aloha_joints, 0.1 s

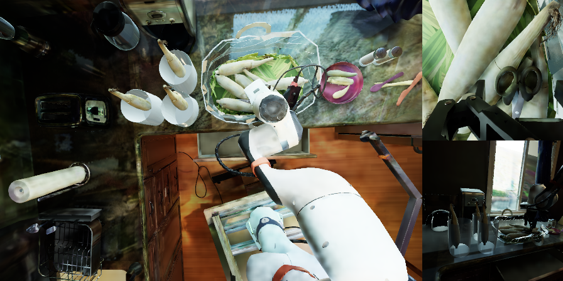R joints -19 15 5 -133 -23 158 -55, 551 -138 287, 15 -17 -97, -87 45 -21, 79. Camera 490 51 1066, -4 9 -100, -31 -95 -7
[-0.329, 0.265, 0.090, -2.316, -0.405, 2.762, -0.960, 0.90]

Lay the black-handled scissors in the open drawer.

[-0.298, 0.293, 0.053, -2.331, -0.472, 2.839, -0.891, 0.90]
